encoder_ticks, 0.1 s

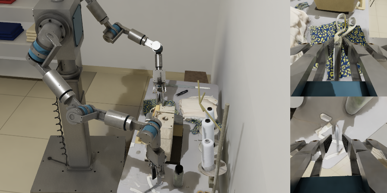R joints 143 -56 -96 -34 28 90 -61, 508 -592 51, 4 4 -100, 60 -80 -1, 31. L joints -125 -93 127 -43 -60 58 78, 538 58 37, 3 -66 -75, -100 -4 -1, 26. Torso joints 137. Base. Camera 470 -1746 1335, -1 82 -57, 100 1 0
3676,1408,957,1658,2362,3070,1352,31,629,986,3489,1562,1361,2709,2936,26,137,0,0,2048

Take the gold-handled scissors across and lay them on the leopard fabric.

3676,1407,956,1665,2362,3063,1345,33,624,984,3487,1571,1358,2709,2937,40,137,0,0,2048
